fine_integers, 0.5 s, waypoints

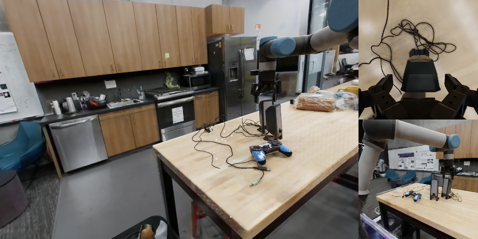R 664 -126 163, 0 0 -100, -27 -96 0, 85. Camera -13 577 383, 91 -30 -30, -35 -93 -10
66363,-12626,16268,31119,-4304,-60,8492

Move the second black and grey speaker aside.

66297,-12837,15090,31100,-4417,-36,4500
